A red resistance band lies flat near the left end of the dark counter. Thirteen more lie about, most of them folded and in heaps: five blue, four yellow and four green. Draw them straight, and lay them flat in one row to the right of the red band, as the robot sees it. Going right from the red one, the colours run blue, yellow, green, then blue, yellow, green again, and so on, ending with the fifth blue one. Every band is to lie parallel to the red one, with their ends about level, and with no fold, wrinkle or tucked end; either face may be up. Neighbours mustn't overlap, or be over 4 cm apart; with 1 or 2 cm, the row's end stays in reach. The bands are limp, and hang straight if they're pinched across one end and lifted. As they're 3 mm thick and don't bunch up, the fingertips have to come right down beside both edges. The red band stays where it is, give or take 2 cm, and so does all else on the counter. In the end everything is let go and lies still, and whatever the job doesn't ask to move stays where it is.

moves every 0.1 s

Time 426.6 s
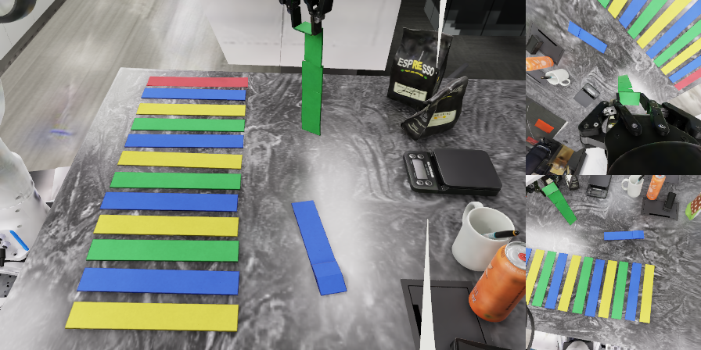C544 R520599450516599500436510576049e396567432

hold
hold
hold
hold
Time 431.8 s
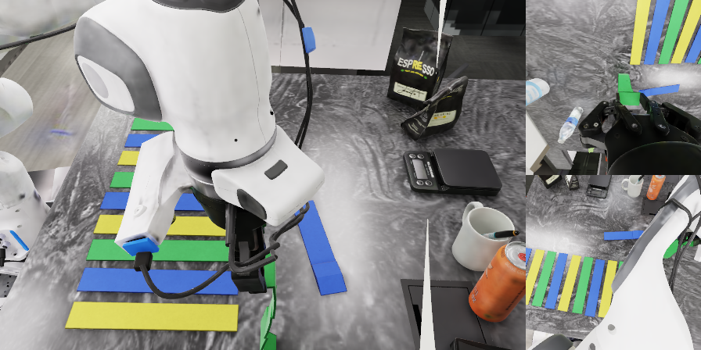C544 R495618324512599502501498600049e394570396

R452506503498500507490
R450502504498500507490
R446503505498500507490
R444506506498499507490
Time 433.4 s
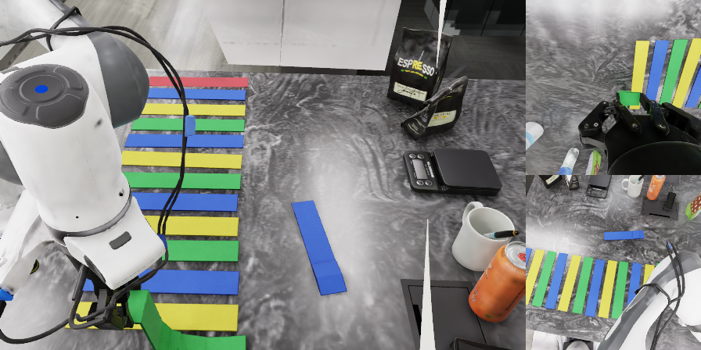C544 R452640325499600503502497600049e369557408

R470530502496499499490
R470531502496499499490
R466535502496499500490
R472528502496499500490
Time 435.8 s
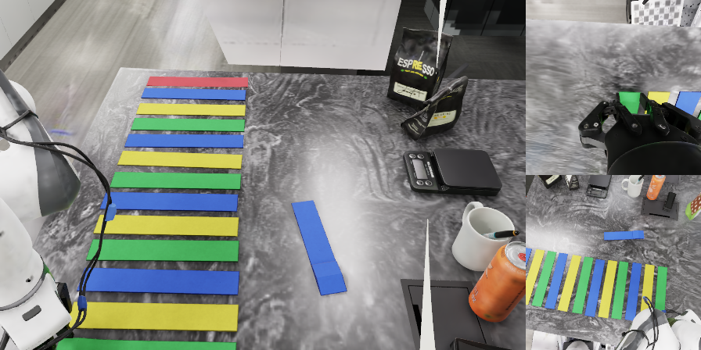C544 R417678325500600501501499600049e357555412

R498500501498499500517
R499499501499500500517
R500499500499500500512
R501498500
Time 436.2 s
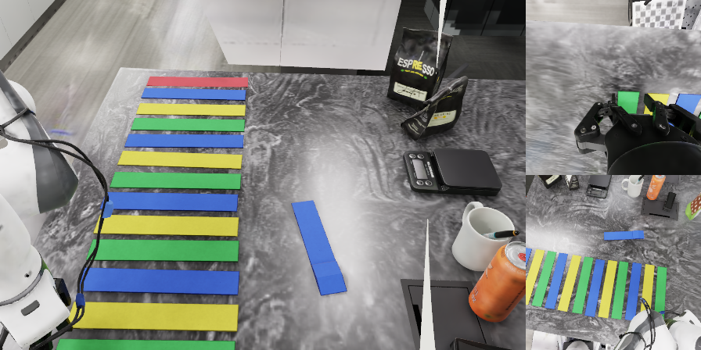C544 R416677326500600500500500600066e356555413

R501498499
R501486500
R502474500
R501452500
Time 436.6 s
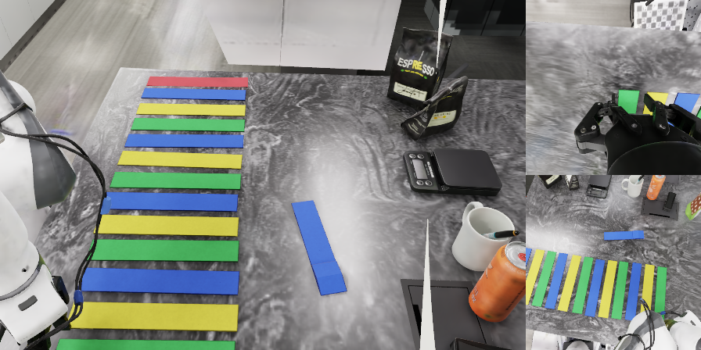C544 R417674325501600499499501600066e354555414

R501434501
R501445501
R500463502502502501500
R499485502502502502500
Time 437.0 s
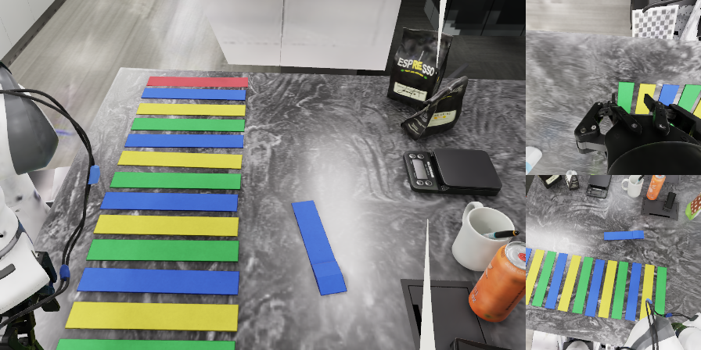C544 R417659325503600498499502600066e348555419

R500497502502502503500
R501501501502502504500
R501501501503502504500
R502501499502501503500
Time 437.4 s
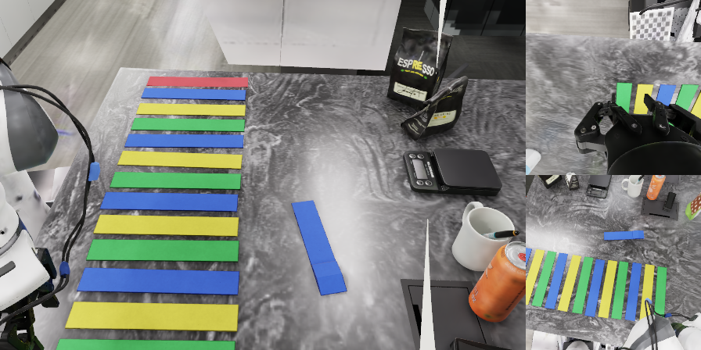C544 R416659326502600499500501600066e348555420

R502500497
R502500496
R501500498
hold
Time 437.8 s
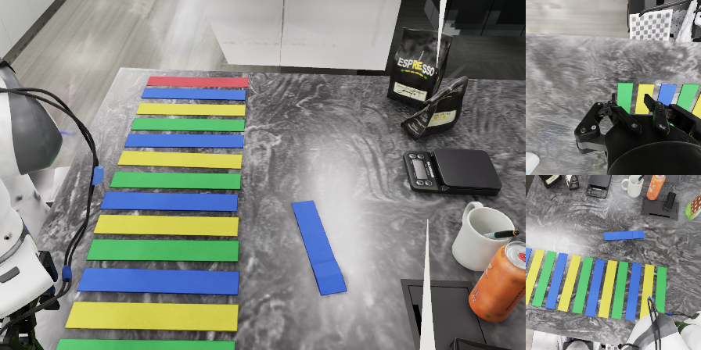C544 R417659325499600500500500600066e350555418

hold
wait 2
R501499502e498500501
R504498502500502499500e500500500
R510497502500504499500e502500499
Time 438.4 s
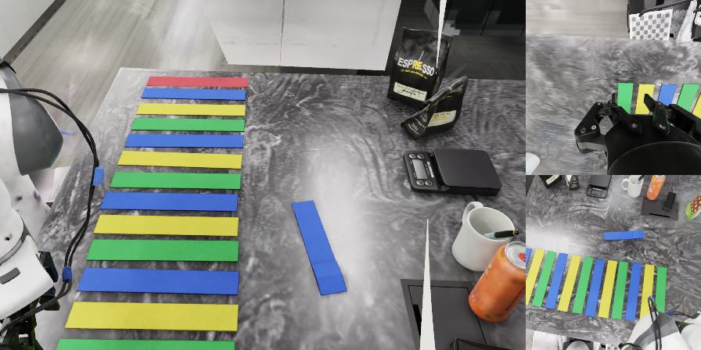C544 R417659325499600500501500600066e350555418

R517496502500506500500e506500497
R524496503499508500500e510500494
R532496504499510500500e514500492
R539497505499513500500e518501489
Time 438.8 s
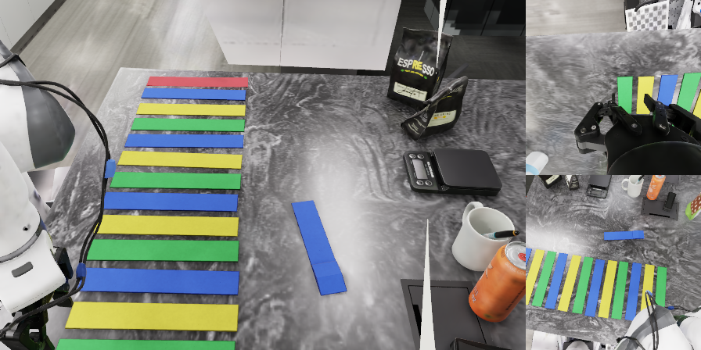C544 R423657326499600498510502599066e352555418

R544497506500515501500e522501488
R549497508500516501500e526502486
R554497510500517500500e529503486
R559497513499519500500e531503487
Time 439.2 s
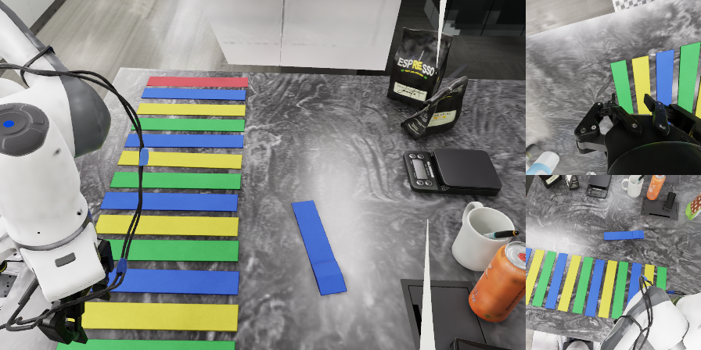C544 R436655329498600496526504597066e358555415

R562498517499520500500e533504487
R565498521499521500500e535505488
R568499525500522499500e536507489
R569500529500523499500e537508490
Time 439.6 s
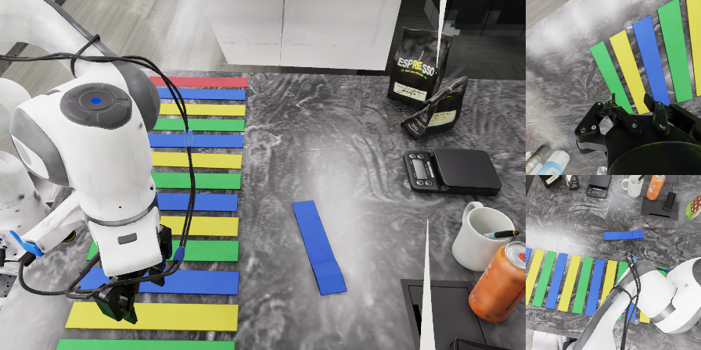C544 R455654336498600495545506589066e366556413

R570501533500524499500e538509491
R570502537500524499500e539510493
R570503542501524499500e540512495
R568504546501524499500e540513498
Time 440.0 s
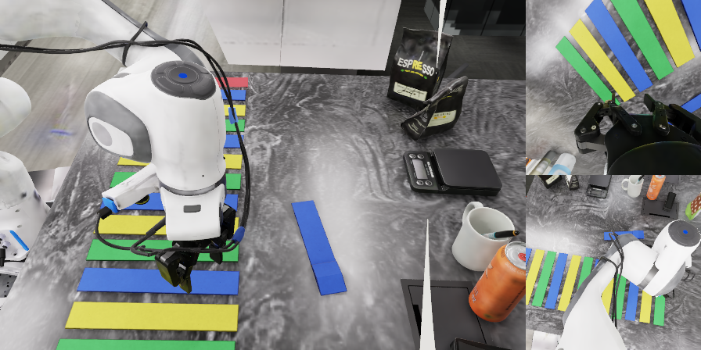C544 R473654347498600494563505577066e375558411

R565504549501524499500e539514500
R562505550501523499500e538514502
R559506553501523499500e537515503
R557507555501522499500e536516504
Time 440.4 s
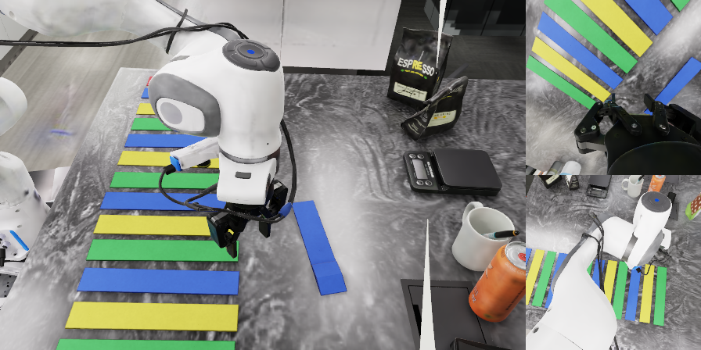C544 R494656365499600495581504558066e386562412

R553507557502522499500e534516506
R549507558502521499500e532516507
R544507557502520499500e530516508
R539507555502519499500e528516509
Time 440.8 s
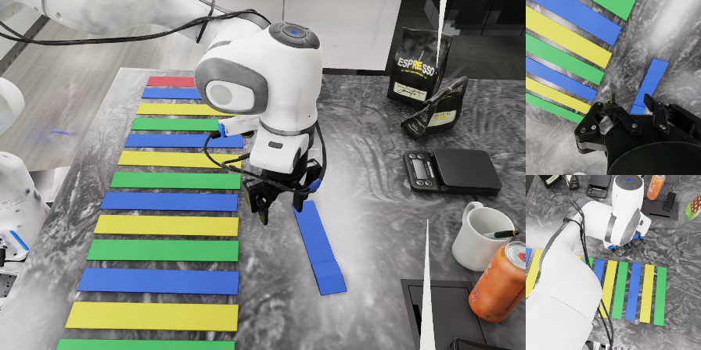C544 R508658383500600496592502540066e394566414

R535507552502517500500e526515509
R530507548503516500500e523514508
R526506543503514500500e521514508
R522505538502512500500e518512507
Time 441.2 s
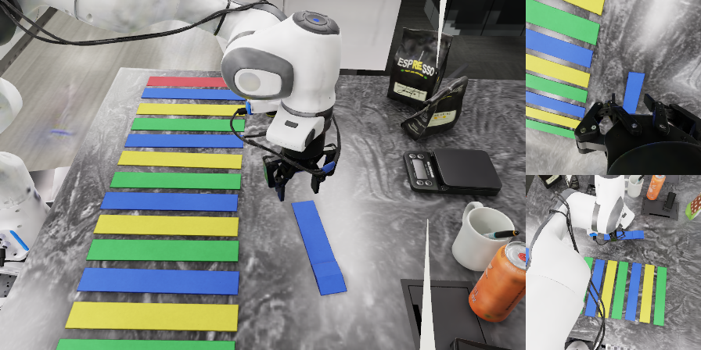C544 R517660397500600498597500526066e400569416

R518504531502510500500e515510507
R514503525502508500500e512509505
R509502517501505501500e509507504
R506501510501503501500e506505502
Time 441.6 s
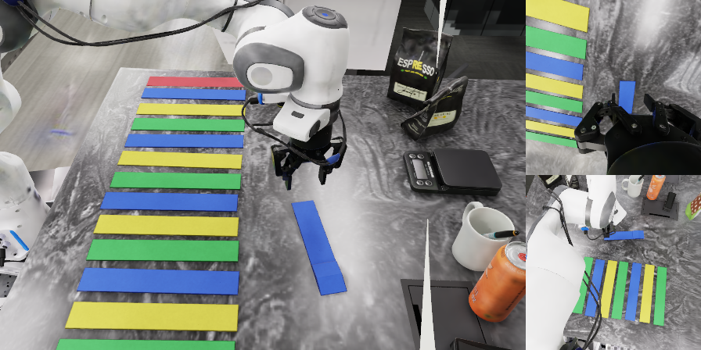C544 R520661404500600499598500519066e403571417

R504501505
R503501503
R502501503
R501500503
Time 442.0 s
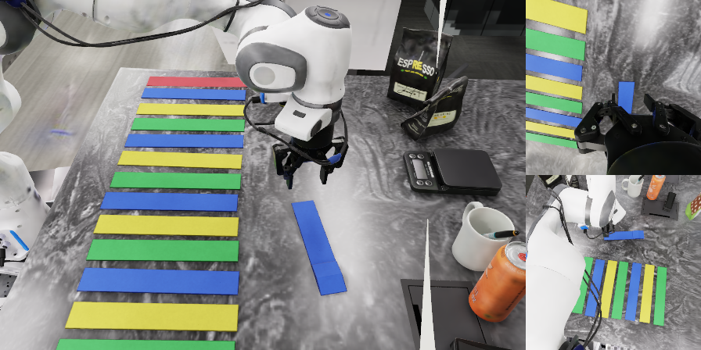C544 R521661405500600500598500518066e404572417

R501500503
R501500503
hold
hold
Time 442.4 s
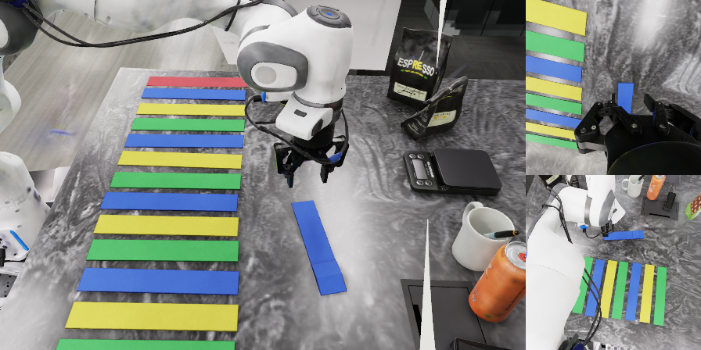C544 R521661406500600500598500518066e404572418

hold
hold
R499500498
hold
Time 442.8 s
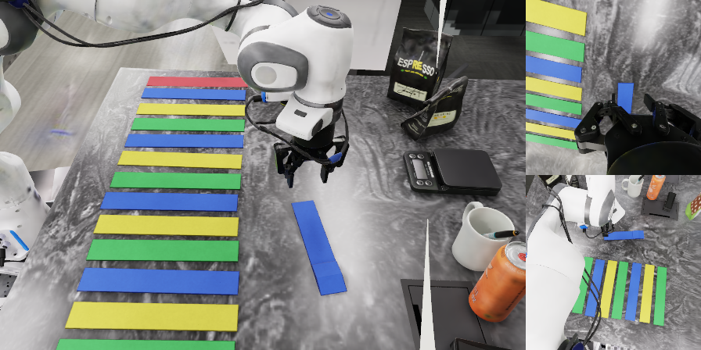C544 R521661405500600500598500517066e404572418

hold
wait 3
R500515500
R500530500
R500533500
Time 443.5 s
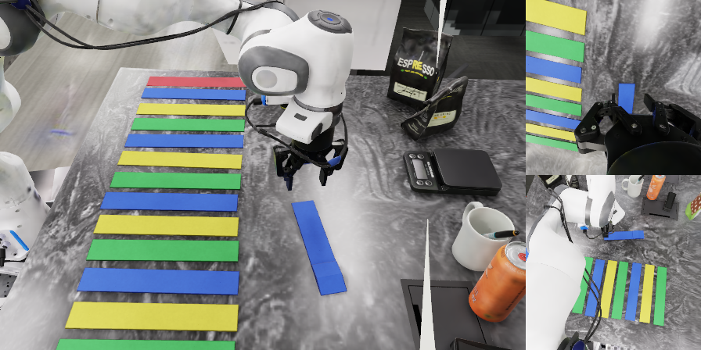C544 R521664405498600500598502517066e405573418

R502538500
R502539500
R502533500
R502527500
